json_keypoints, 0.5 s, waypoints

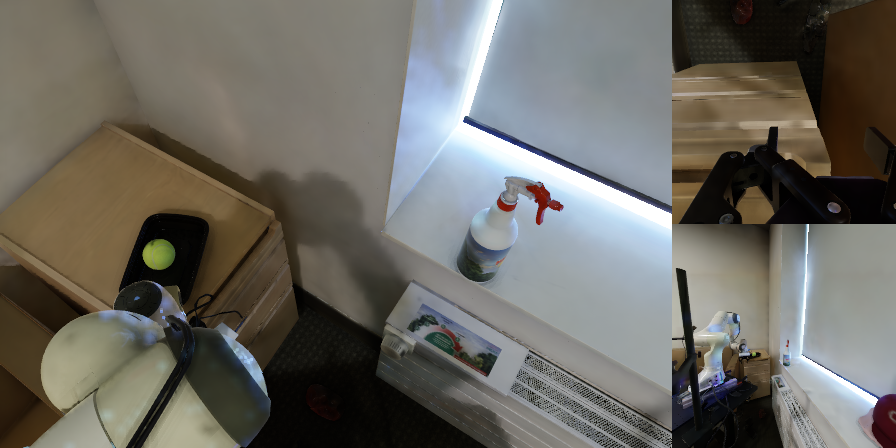R 503 261 -29, 4 4 -100, -74 67 0, 78. Camera 150 6 1024, 51 -8 -85, -15 -99 0
{"arm": {"points": [498.7, 255.8, 90.6, 539.3, 227.9, -29.2, 467.1, 293.5, -29.3]}}

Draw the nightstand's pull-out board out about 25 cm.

{"arm": {"points": [513.4, 268.7, 95.2, 558.9, 245.7, -24.1, 484.4, 310.0, -24.3]}}
